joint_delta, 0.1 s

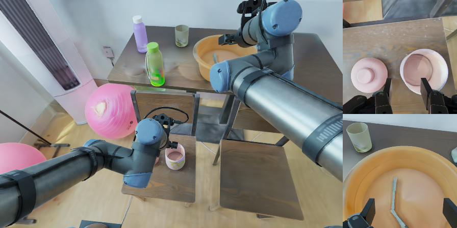R joints -67 -100 -96 -25 78 10, 726 -193 539, 76 10 -64, 13 -99 0, 87. L joints -103 -91 -139 -22 92 -5, 396 80 225, 31 -4 -95, -15 -99 0, 40. Camera 74 -9 923, 58 8 -81, 9 -100 -4

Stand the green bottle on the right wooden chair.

R563504536433506501501 L500500500500500500499
